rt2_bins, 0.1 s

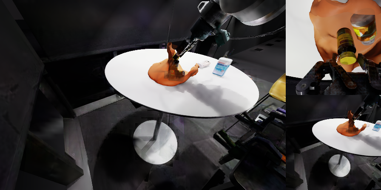R 624 87 108, 47 14 -87, -30 95 0, 56. Camera 288 515 259, 65 -44 -62, -53 -85 4

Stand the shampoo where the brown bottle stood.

0 126 123 135 123 132 134 92
